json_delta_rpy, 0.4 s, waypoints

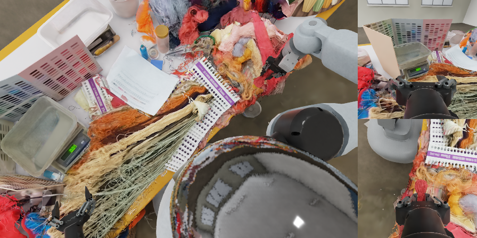R 156 -517 77, 9 15 -99, 98 17 11, 24. L 298 322 213, 79 -22 -58, -26 -97 1, 101. Camera 111 18 1020, 16 -15 -98, -68 -73 0

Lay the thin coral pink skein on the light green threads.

{"right": {"position": {"x": 13.1, "y": -7.6, "z": 63.7}, "rotation": {"roll": 4.8, "pitch": -8.6, "yaw": -4.8}, "grip": 0.00}}
